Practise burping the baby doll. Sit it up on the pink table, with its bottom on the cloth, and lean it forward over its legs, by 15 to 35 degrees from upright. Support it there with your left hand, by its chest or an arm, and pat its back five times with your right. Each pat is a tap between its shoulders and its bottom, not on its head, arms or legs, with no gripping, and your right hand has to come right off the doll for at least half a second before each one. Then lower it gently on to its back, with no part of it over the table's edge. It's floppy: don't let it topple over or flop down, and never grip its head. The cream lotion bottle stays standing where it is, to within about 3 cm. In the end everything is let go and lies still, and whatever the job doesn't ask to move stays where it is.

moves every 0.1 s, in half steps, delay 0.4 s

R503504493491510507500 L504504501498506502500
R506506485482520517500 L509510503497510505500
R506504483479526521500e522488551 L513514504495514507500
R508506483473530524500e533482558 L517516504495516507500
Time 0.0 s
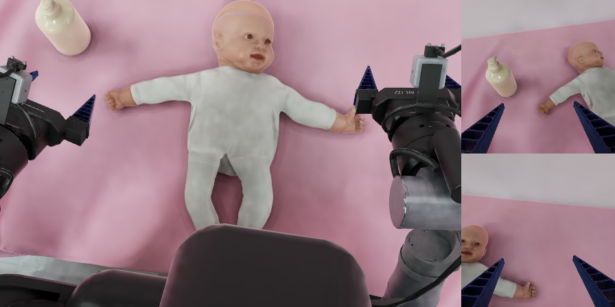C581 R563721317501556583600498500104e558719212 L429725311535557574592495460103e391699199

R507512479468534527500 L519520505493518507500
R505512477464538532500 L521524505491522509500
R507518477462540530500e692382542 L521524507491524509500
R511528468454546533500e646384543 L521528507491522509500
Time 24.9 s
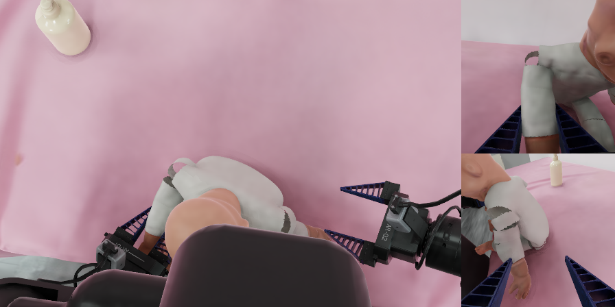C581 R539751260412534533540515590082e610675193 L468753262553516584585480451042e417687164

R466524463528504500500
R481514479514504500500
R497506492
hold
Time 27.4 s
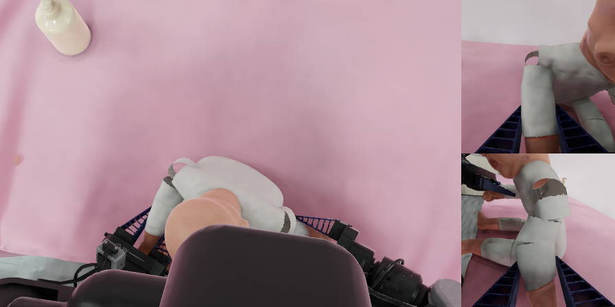C581 R519761253414518547544480588047e593694177 L468753262553516584585480451042e417687164

hold
hold
hold
hold
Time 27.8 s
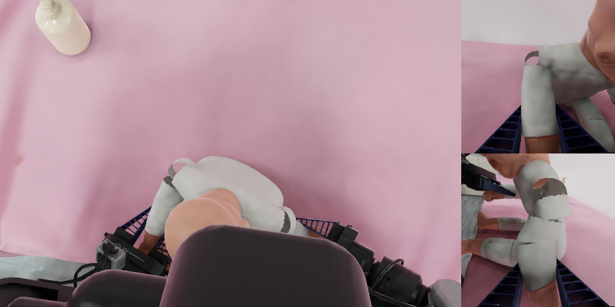C581 R519761253414518548544480588042e593694177 L468753262553516584585480451042e417687164

R496500501489500510490 L507494503
R490498501478500517490 L511488506498498498490
R488496500477498520490 L513484508497498496490
R488494498479496519490 L515484508497498496490
R488488500475500522490 L516482514496498499490
R486484500471502525490 L519482517494500499490
R484476502466504527490 L519478521494502499490e477500507
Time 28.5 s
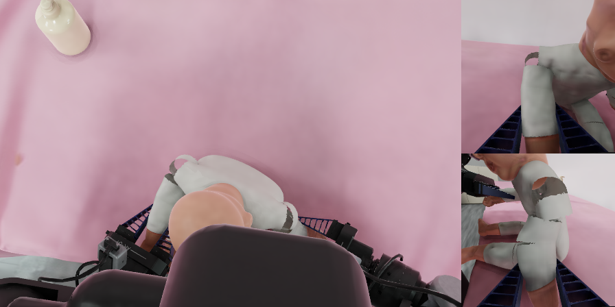C581 R518761254413516547546493588042e594695179 L469752263552516584585479452042e417687164

R485472506460506530490 L518478526494502501490
R485464510456510531490 L519478530494504501490
R488462514454512529490 L515478532
R491460520453510525490 L513480534500500502490
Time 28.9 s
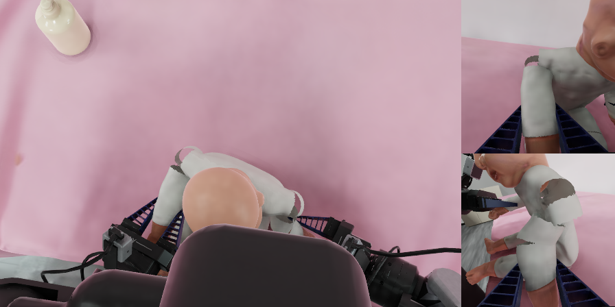C581 R516759254412511545547519586042e595696183 L472749267550519584586475455042e417686164

R493460523455510523490 L511484535503498504490
R497460533458510518490 L508484539507498503490
R498462539460508516490 L506484544509498503490
R501464548461508512490 L503484550505500505490
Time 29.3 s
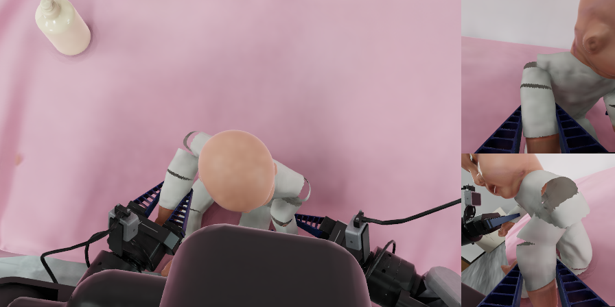C581 R514753257414508550545557569043e598693185 L475745273551523583585474455042e413688167

R506468556463508508490 L500482555503500508490
R509474561464508505490 L501478561501498508490
R512480565464508503490 L502478564499496506490
R512486565466508501490 L508476568497494505490
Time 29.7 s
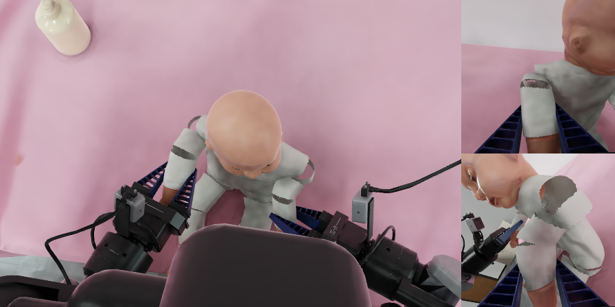C581 R513746263416514552540581542043e604687191 L476742282549521585587477456042e413694171

R512490567467506499490 L510480567493492505490
R512496567468506501490 L514482567491492505490
R516502568468506501490 L516486566489492506490
R518508566464508499490 L518494564483492509490e533552584
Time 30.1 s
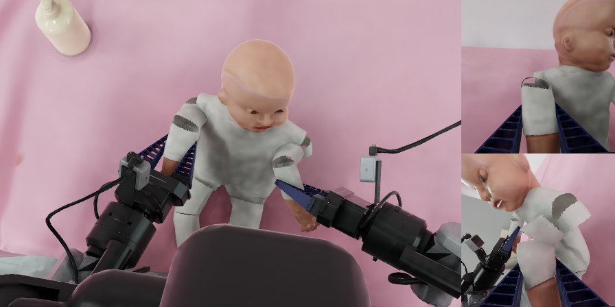C581 R516743275419527552539591513042e609680203 L476741294545527585589482458042e411701180

R520508566464508501490 L518496564477492509490e537550600
R519510562464508503490 L516498564475494510490
R519514558462508504490 L514502565473496512490
R518520552462506504490 L515510558470498513490
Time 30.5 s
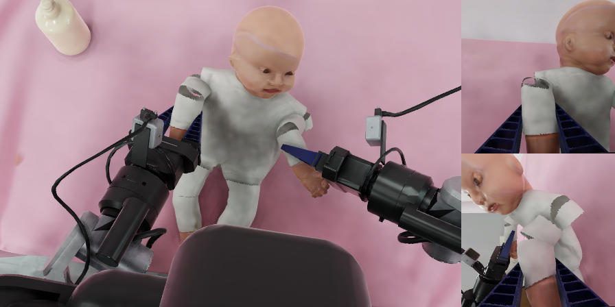C581 R519743289422540548537592485042e610672220 L479742306538540584592482466042e414711195

R518520550466506505490 L513514557470498513490e520496647
R517522544468508505490 L509516549470500515490e511482640
R516522538468508505490 L506516544468504517490
R513520532473508506490 L502516528468502515490
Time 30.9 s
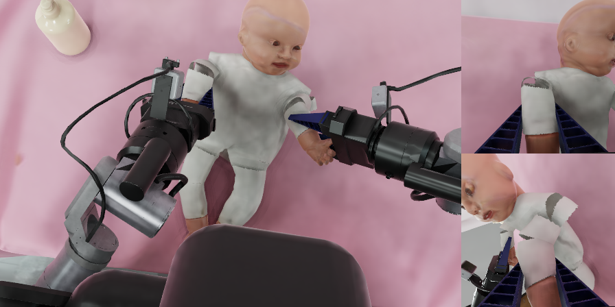C581 R522747300423550539533584457042e606666236 L482745317531561573595483473042e422719219

R512518527477508506490 L498516516470502515490
R513516520481508505490 L499516504472502514490e506462578
R513514516484508504490 L498514500475502512490e496460569
R512514510486508504490 L496514503485504508490
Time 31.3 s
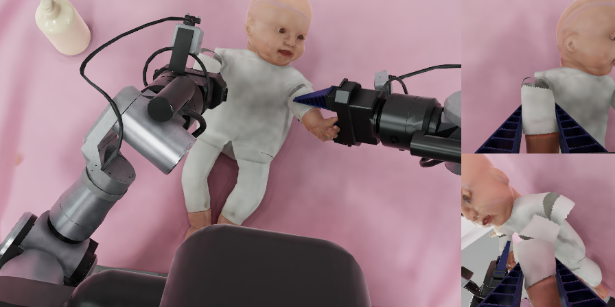C581 R524752307422555530526572435042e599666247 L485750324525580554596487475041e427716245

R511516504491506505490 L498520498488502504490
R509512503495506507490e499528490 L498518498492502501490
R507508503495506507490e500526488 L500512500494502501490e481484519
R503500506499504504490 L500504502e480484517
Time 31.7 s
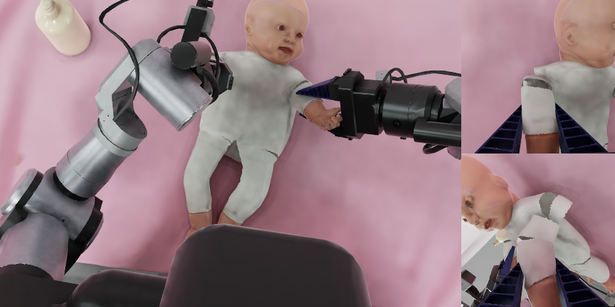C581 R526755310421556526520562424042e595670251 L486754324518591537596490475041e430710259

R501496504 L497498507
R501496504 L497498505
R501496504 L497498505
R501496504 L497498505
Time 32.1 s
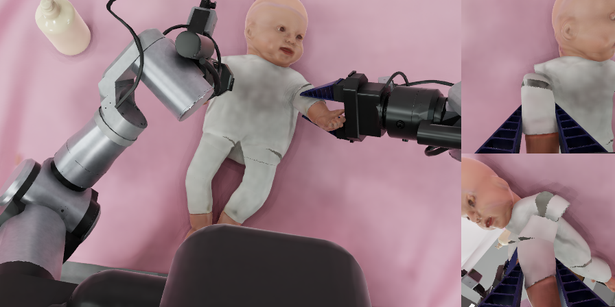C581 R528758310420554526514559421042e594674250 L486758323518594530596490474041e429708261

R501494504 L497498505
R501496504 L496498503
R500496502
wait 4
R503500495502500502490 L490506489509510495490
R506502489507500503490 L483512478519522491490
R511508478511498504490 L471526468526530486490
R512510474513498506490 L464536465530536481490
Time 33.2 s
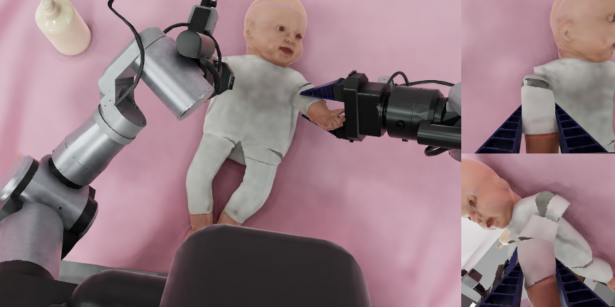C581 R528758310420554526514560421042e594674249 L486757324518593531596490474041e427707261

R510514474511500506490 L457548470529536479490
R511516476511500506490 L459552484527534478490
R510514482509500505490 L463550493520526483490
R506516487507500503490 L468544501514518488490
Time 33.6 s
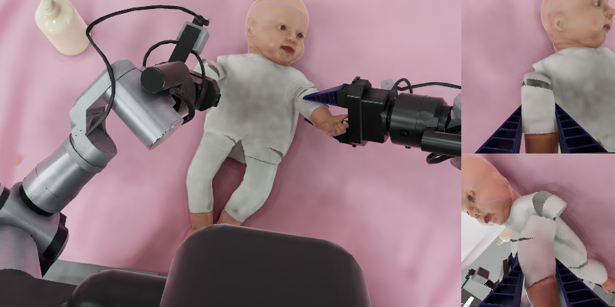C581 R529758308418550529514565426042e595676247 L482760321533585541588488455041e415710251

R503510493502500502533 L482526503507508493524
R501508496500500500533 L488516500500500500524
R502504498500500500527 L496504501498500500520
R499504494498500500508 L504502497
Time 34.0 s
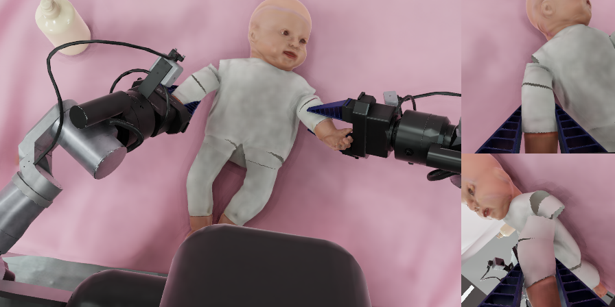C581 R531761304416544532511572431042e596681242 L477768318556570545572486432041e399707236

R499506494 L503504495
R497506494 L503504495
R497506494 L505504495
R511498490 L497492490
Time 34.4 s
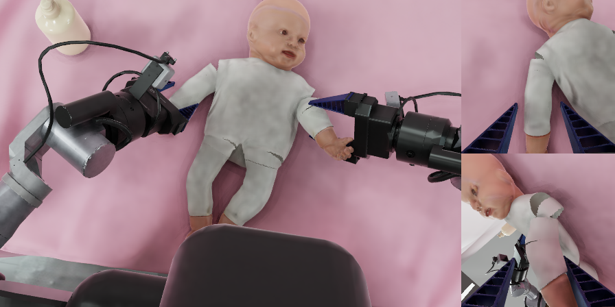C581 R531761304416543533511573432073e596682242 L474770319557568545571487431064e397706236

R522490487 L485480484
R548476481500500500506 L468456476502500500509
R561464475500498500506 L459438468502500500509
R576452470500500498508 L450420461500500500513
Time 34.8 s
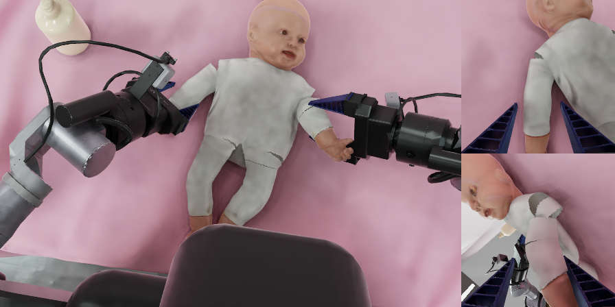C581 R532761303416543533510572432073e597681241 L474770318558568545571486431064e396705236

R580440468500500500506 L445406456500500500509
R573440471500500500507 L452406461502500500510
R561446475 L458414464502502500506
R532470485 L477452481
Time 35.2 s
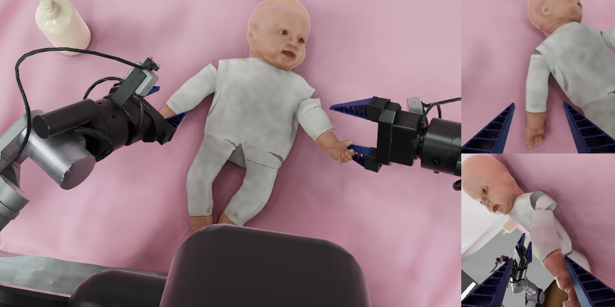C581 R542755299416543533511572432079e602676237 L467761312557568545571486431075e388699231

R508492497 L493486497
hold
hold
hold
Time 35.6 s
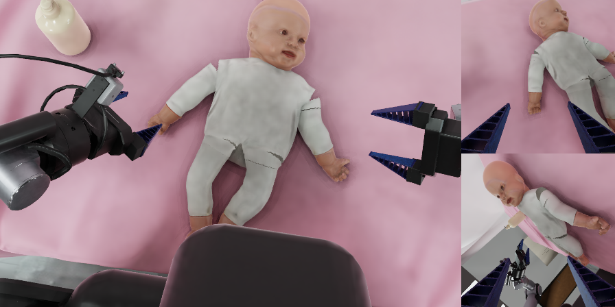C581 R556744294416544533511572432087e608667231 L457744305558568545571486431086e377686224

hold
hold
hold
hold
